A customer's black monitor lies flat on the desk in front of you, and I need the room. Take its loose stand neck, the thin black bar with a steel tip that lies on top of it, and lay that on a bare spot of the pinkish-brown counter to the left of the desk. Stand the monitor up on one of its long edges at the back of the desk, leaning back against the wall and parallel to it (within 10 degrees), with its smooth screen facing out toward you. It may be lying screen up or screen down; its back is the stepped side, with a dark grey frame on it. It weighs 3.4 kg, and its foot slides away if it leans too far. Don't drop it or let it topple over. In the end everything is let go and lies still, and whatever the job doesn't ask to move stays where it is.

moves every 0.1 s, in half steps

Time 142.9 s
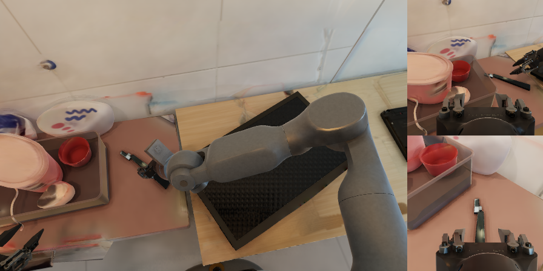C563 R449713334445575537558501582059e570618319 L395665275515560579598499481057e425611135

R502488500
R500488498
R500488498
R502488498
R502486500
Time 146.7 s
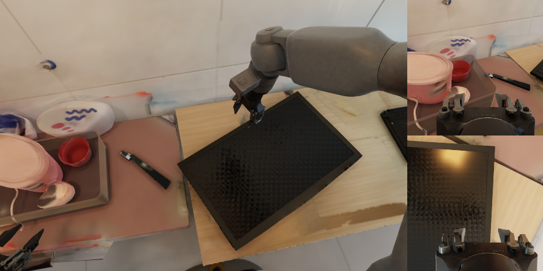C563 R536681359494600498441498580059e581556297 L395665275515560579598499481057e425611135

R679422524500500456500e514460461
R661420514500500460500e511466465
R640422508499502466500e509470467
R618430504499504472500e509476473
R594440501498504478500e506482478
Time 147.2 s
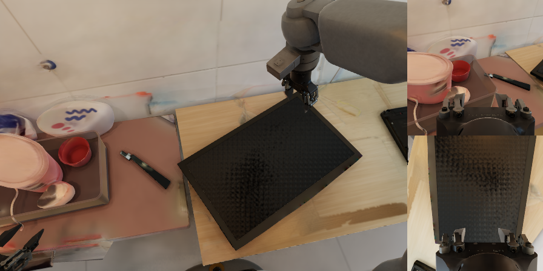C563 R572663361526597496444518581059e584549290 L395665275515560579598499481057e425611135

R568454499500504484500e506486484
R540470502501504490500e503492490
R516486502e500498496
R506494503
R502496502
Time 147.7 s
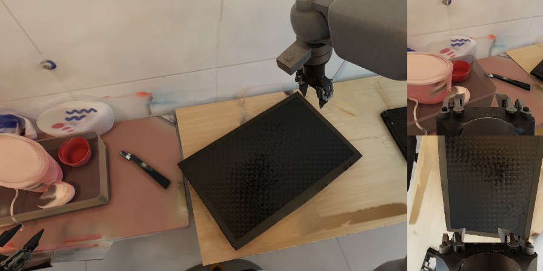C563 R579658361531595495446522582059e585547288 L395665275515560579598499481057e425611135

R502496502
R502496502
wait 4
L502500504500500498500e496500504
L509502513501502494500e483502510
L518508526499504488500e466504521
L526514539500506480500e451508531
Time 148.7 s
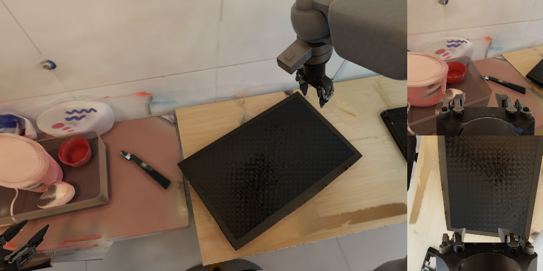C563 R580658361531595496446522582059e585547288 L398666279521558579598493479057e420611138

L535516552500510476500e437510544
L544520561499512472500e428512555
L554524568497512468500e421512569
L561528572493514465500e416510582
L569530577490516463500e414510598
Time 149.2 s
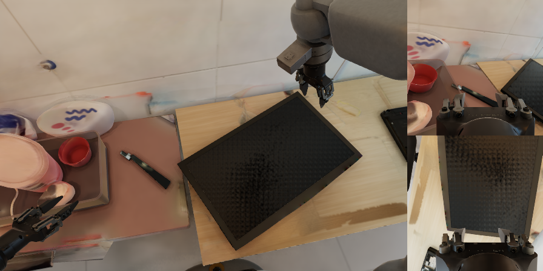C563 R580658361531595496446522582059e585547288 L413672296546550573588465469057e402614155

L575532580488516463500e417508612
L581536578483516464500e423504625
L587540577479516466500e430502638
L593542577475518469500e441498651
L595548574472518473500e454494662
